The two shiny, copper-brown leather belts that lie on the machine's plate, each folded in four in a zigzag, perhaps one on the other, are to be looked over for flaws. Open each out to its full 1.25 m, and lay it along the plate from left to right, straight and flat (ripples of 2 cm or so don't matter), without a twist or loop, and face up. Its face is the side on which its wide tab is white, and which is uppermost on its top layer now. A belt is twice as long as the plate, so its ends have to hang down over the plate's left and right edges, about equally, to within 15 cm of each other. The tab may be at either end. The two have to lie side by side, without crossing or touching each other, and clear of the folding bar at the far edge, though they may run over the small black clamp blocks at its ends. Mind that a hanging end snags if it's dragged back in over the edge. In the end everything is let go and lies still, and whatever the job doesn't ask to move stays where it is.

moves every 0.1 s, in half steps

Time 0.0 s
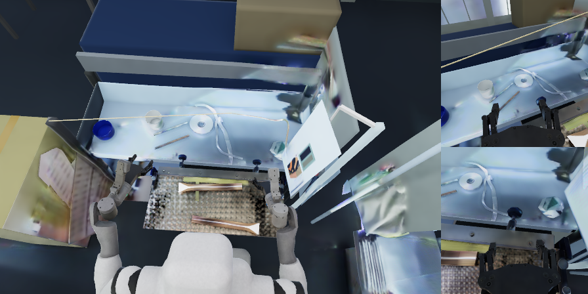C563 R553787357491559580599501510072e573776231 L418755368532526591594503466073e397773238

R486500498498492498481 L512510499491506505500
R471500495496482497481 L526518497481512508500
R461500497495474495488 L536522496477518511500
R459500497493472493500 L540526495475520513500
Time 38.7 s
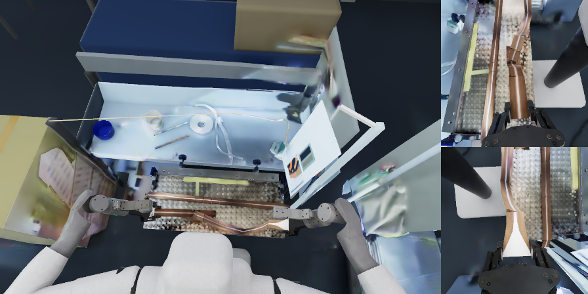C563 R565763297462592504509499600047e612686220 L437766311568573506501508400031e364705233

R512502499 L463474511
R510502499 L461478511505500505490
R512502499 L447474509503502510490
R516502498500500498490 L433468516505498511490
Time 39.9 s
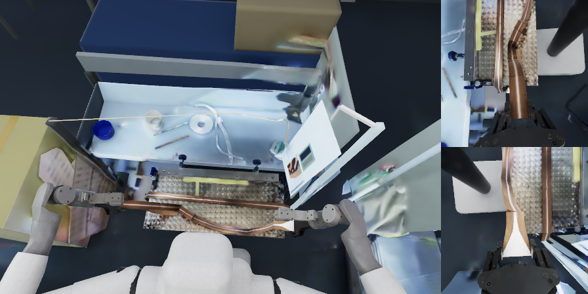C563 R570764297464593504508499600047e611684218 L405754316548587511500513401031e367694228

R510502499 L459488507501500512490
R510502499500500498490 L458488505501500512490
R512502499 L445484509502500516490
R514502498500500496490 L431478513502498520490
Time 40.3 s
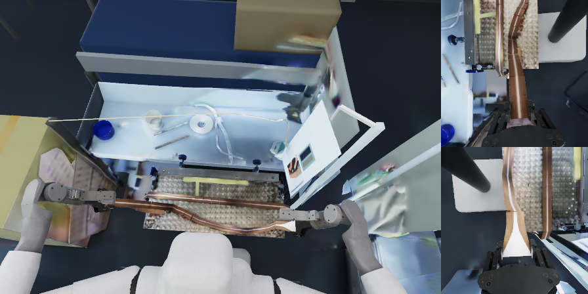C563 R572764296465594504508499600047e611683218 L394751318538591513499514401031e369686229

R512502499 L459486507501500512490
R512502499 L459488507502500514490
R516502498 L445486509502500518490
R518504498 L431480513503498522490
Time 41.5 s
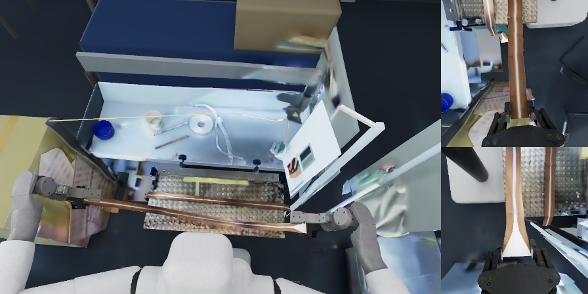C563 R585771296469595504507498600047e611682218 L370756320515599508495509401031e371679235

R536534496 L525570489489502493490
R534534496498502498490 L525570489489502493490
R522522497 L517544494493502495490
R528522497 L523544491497502494490
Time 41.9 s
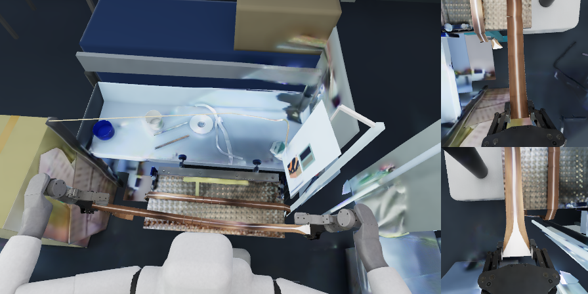C563 R591776295469595504507498600047e611683219 L373767318518598502495503400031e369682238

R544530497 L531554490497502492490
R554536493498500496490 L538566485495504491490e494508517
R534524496 L525540493497502494490e498500512
R536520496 L531536486497502494490
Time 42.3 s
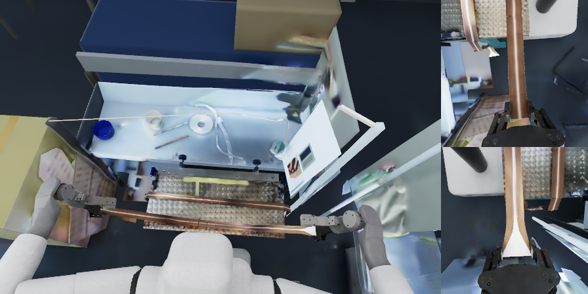C563 R598782295470595503507499600047e613685221 L379777315522597500494501400031e368683240

R552526496 L543546487499502492490
R564532494 L550556482497502490490
R540522495 L533536488499502494490
R542522495 L535532490499502494490
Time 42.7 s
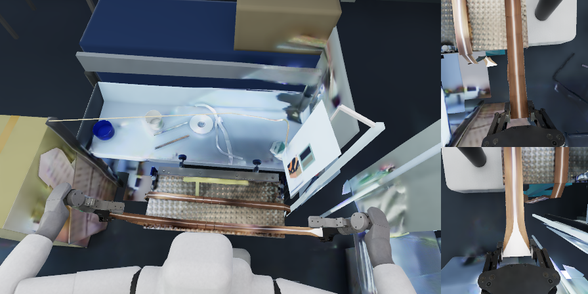C563 R607786294470595503506499600047e614687223 L386786313527596499493501400031e367685242

R556526495498502496490 L547540488499500492490
R568532494 L557550485499500490490
R542520495 L535532490499502494490
R542524495 L533528492497502494490
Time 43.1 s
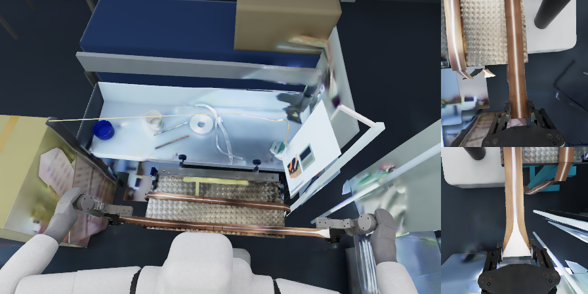C563 R616791294471596502507500600047e615690225 L394793310532595498493500400031e366687243

R548528496 L538530497499500492490
R550530494e506510519 L542532497499502492490
R540524495e504506516 L532526496499502494490e491528505
R535520494 L526522497
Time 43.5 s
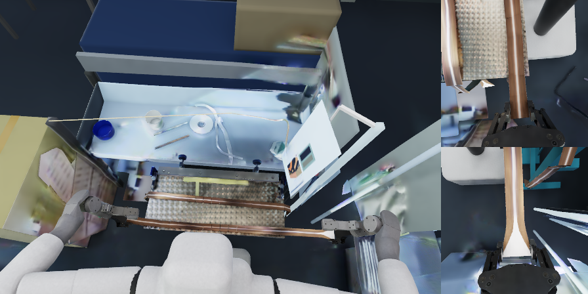C563 R623796293471596502507500600047e616693228 L401799309536593497492500400031e365692245

R526512497 L516512502
R522510497 L514508502501500496490
R520510498 L512508502
R522510497 L514508500
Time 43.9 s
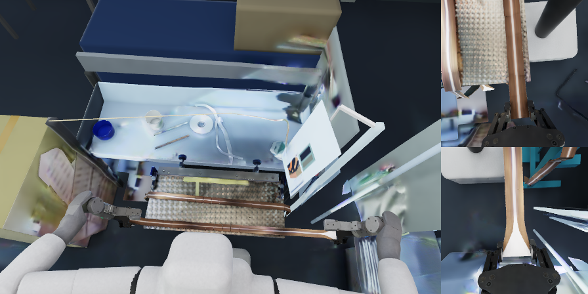C563 R626799293471596502507500600047e617695229 L404801310537593498493500400032e364694246

R522510495 L514508500
R522510495500500496490 L514508500500500496490
R520510496 L514508500
R516508496 L510508501
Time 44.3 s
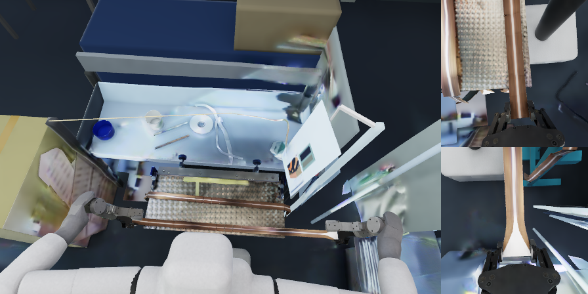C563 R629800293472596503507499600047e617697230 L406802309539592497493500400031e364695246

R512504497 L506504501
R510502497 L504502500
R509500495
R507500495
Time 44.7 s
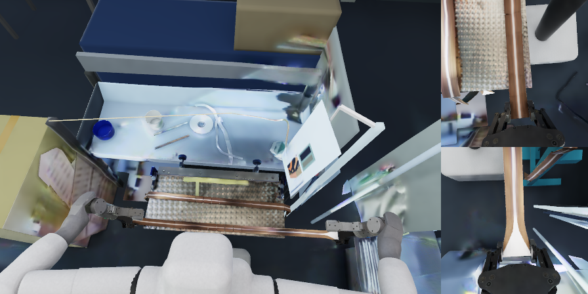C563 R629801293472596503507499600047e618697230 L406803309539592497493500400031e364695247

R507500495
R508500497
R506500497
R506500497
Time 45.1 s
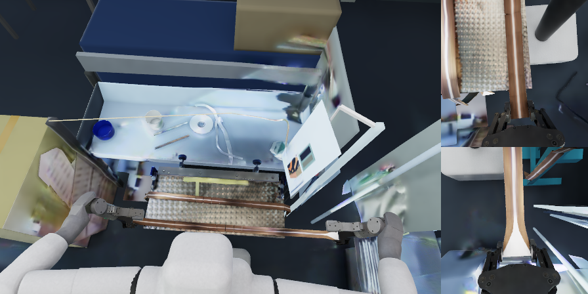C563 R629801293472596502507500600047e618697230 L406803309539592497493500400031e364695247

R504500498
hold
hold
hold
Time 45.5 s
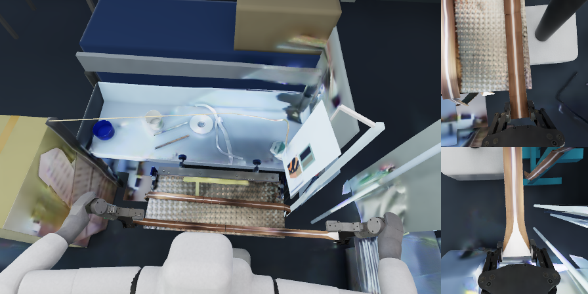C563 R629801293472596502507500600047e617697230 L407803309539592497493500400031e364695247

hold
hold
hold
hold
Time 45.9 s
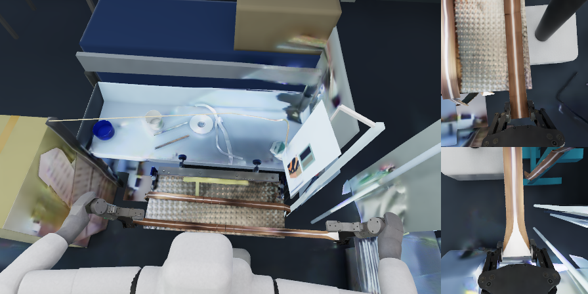C563 R629801293472596502507500600047e617697230 L407803309539592497493500400031e364695247

L500500502500500500520
L500500502500500500520
L504498500500500498515
R492502503 L506498499
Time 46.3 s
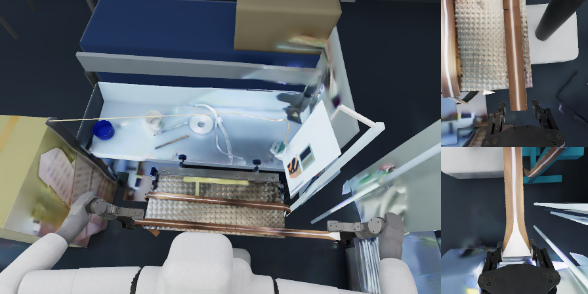C563 R631801292473596502507500600047e617697230 L406803310539592498493500400050e364695247

R494502503 L504498500
R494502503
R496500502
R512500501
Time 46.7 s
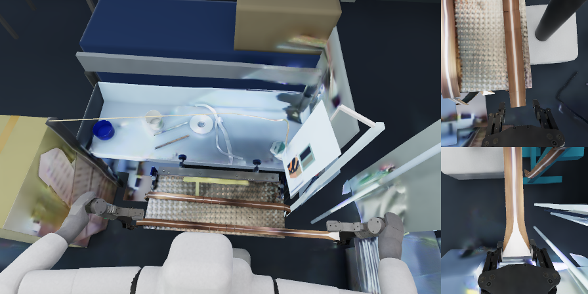C563 R631801292472596502507500600047e618698231 L406803309539592497493500400050e364695247

R526502499
R520532500500502502490
R510558499499502504490
R507550493
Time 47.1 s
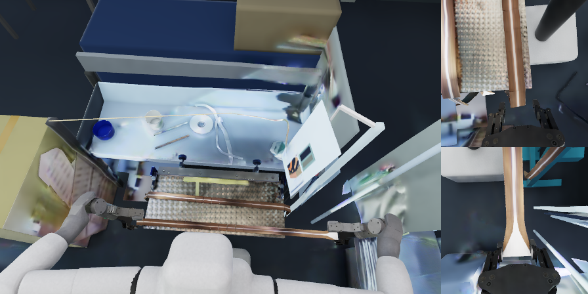C563 R631808293469595503507499600047e619704233 L406803309539592497493500400050e364695247

R501550494498500502490
R495562495500500504490
R491566491499502506490
R483564492497500506490
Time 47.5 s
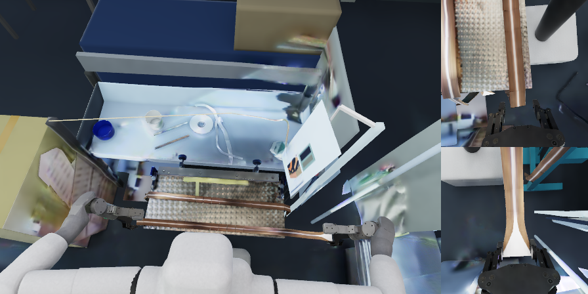C563 R629819294464593504507499600047e619712236 L406803309539592497493500400050e364695247

R477566495497500506490
R477564493497500506490
R471558494499500506490
R463558493499500506490
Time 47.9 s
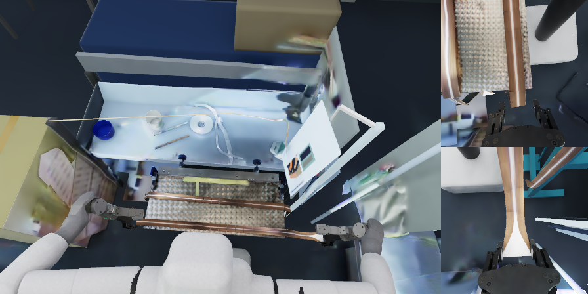C563 R622831295459591504508499600047e618720239 L406803309539592497493500400050e364695247

R463556491497500506490
R459548493497500506490
R461540493497500504490
R465534492497498504490
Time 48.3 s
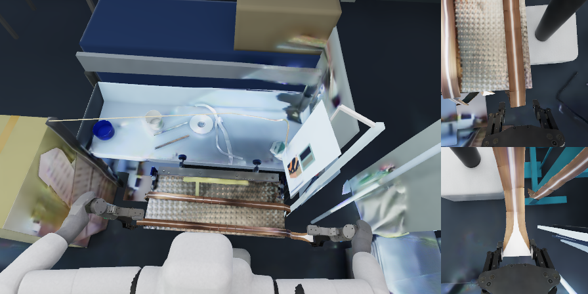C563 R613839295455589504508499600047e617726241 L406803309539592497493500400050e364695247

R471528494
R483520494498500502490
R485516492
R485514492
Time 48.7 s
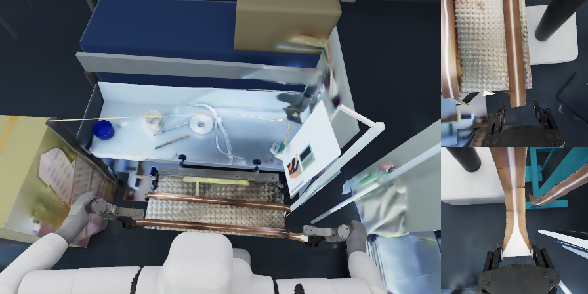C563 R609843295453588504508500600047e616729242 L406803309539592497493500400050e364695247

R485512492498498502490
R487512494
R489512493
R489510493
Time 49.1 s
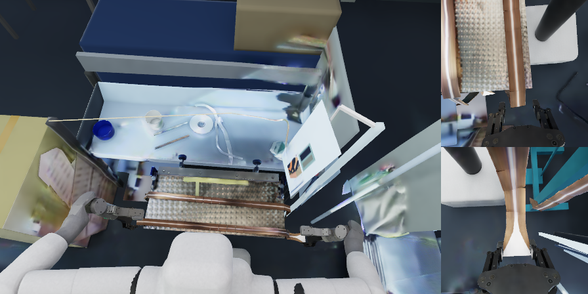C563 R606844295452587504507499600047e616730242 L406803309539592497493500400050e364695247

R487510494498500500490
R491508493e497512494
R497506492498500500523
R499504494498500500523
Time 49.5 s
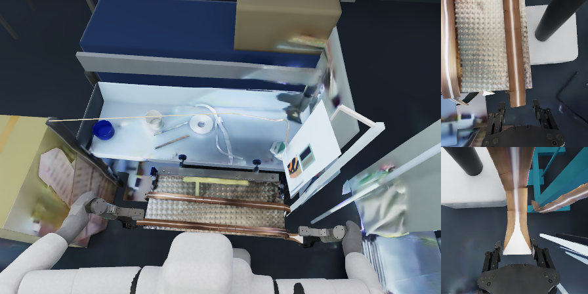C563 R604845295451587503507500600059e616731241 L406803309539592497493500400050e364695247

R502502498500500500516
hold
hold
hold
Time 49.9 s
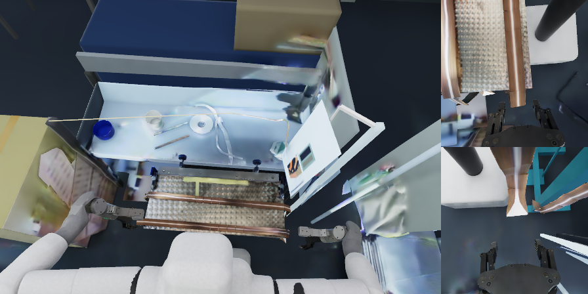C563 R604845294451587503507500600068e616731241 L406803309539592497493500400050e364695247

hold
hold
hold
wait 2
R520478500 L478478505500500496500
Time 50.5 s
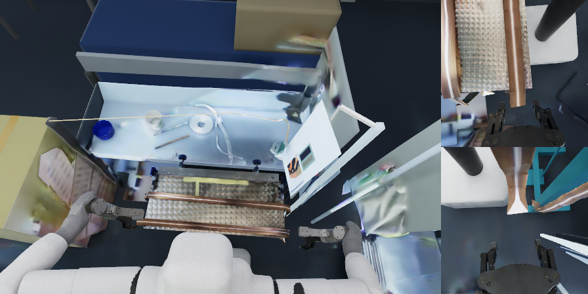C563 R604845294451587503507500600068e616731241 L406802309541591497492500400050e364695246

R540456497 L455454512501500492500
R544456501 L430460521503498492500
R532468502 L428478521503498492500
R520476502 L432490519501498492500
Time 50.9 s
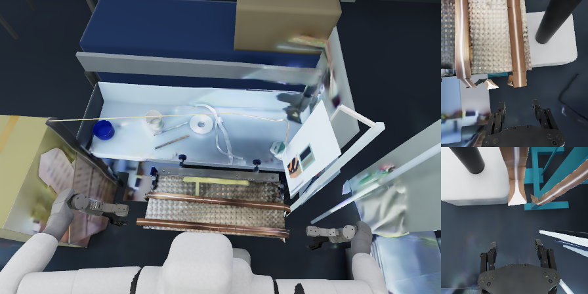C563 R612837293451587503507501600068e617727240 L395795313547588498492502400050e364694245

R516482502 L453494512501498494500
R510486503 L461498511501498494500
R508488503 L465500508499500494500
R508490503 L467502508500498496500
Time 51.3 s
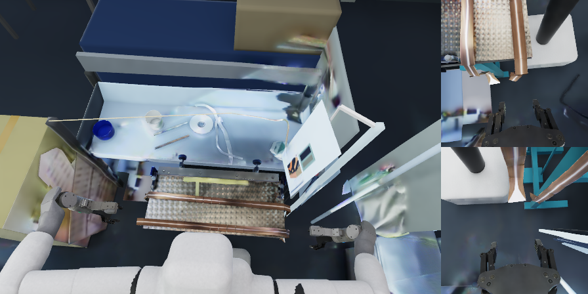C563 R614835293451587503507500600068e617725240 L387794315551586498492503400050e364696247

R506492503 L477500507501498496500
R504494503 L480500504
R504494501 L482502502500500498500e501498512
R504494501 L484500502e502496514
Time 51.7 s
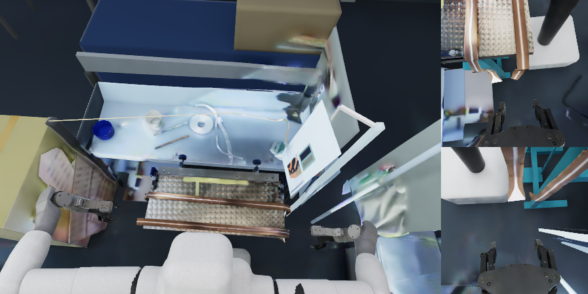C563 R615834293451587503507500600068e617725240 L384794316554584499492504400050e363697248

R504494501 L482502502500500498500
R502494502 L482500502
R502494504 L488502501
R500496504 L494500501
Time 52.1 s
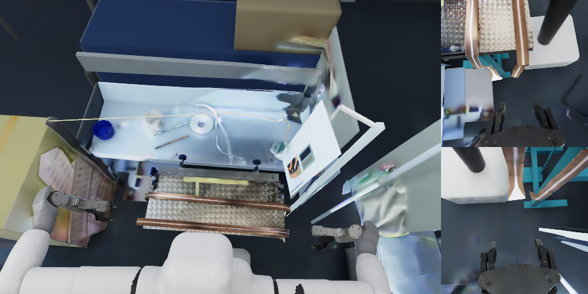C563 R616833293451587503507500600068e617724239 L381794316554584499492504400050e363698249

hold
hold
hold
hold
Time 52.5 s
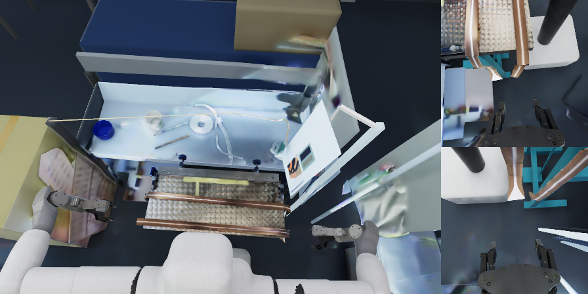C563 R616833294451587503507500600068e617724239 L381794316554584499492504400050e363698249

hold
hold
hold
hold
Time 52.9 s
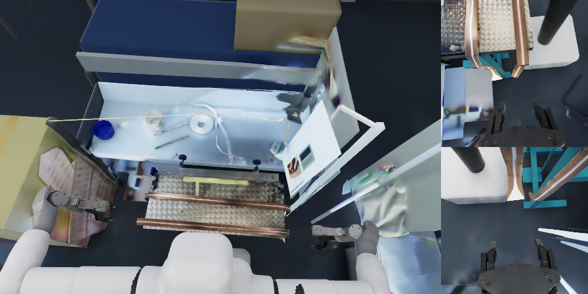C563 R616833294451587503507500600068e617724240 L381794316554584499492504400050e363698249

hold
hold
hold
hold
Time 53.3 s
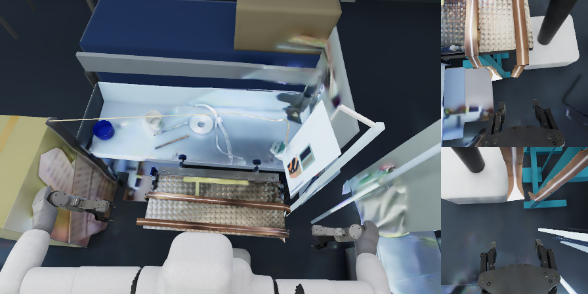C563 R615833294451587503507500600068e617724240 L381794316554584499492504400050e363698249

done
